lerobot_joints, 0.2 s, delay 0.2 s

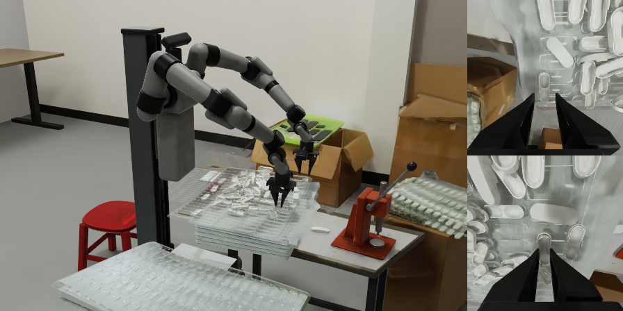R joints -69 10 -95 -72 29 45 -42, 417 -17 95, -8 -2 -100, 100 4 -8, 18. L joints -64 48 -83 -79 11 15 -51, 445 259 124, 0 -14 -99, -100 -2 0, 36. Camera 872 -1632 899, -35 87 -34, 93 37 0
{"right_j1.pos": -68.9, "right_j2.pos": 9.8, "right_j3.pos": -94.8, "right_j4.pos": -72.2, "right_j5.pos": 29.3, "right_j6.pos": 45.4, "right_j7.pos": -42.0, "right_grip.pos": 20, "left_j1.pos": -63.8, "left_j2.pos": 48.1, "left_j3.pos": -82.5, "left_j4.pos": -79.2, "left_j5.pos": 11.2, "left_j6.pos": 14.8, "left_j7.pos": -50.8, "left_grip.pos": 40}

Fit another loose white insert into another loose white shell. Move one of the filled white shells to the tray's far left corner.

{"right_j1.pos": -68.8, "right_j2.pos": 9.7, "right_j3.pos": -94.7, "right_j4.pos": -72.0, "right_j5.pos": 29.1, "right_j6.pos": 45.4, "right_j7.pos": -42.4, "right_grip.pos": 12, "left_j1.pos": -63.8, "left_j2.pos": 48.1, "left_j3.pos": -82.5, "left_j4.pos": -79.2, "left_j5.pos": 11.2, "left_j6.pos": 14.8, "left_j7.pos": -50.8, "left_grip.pos": 41}
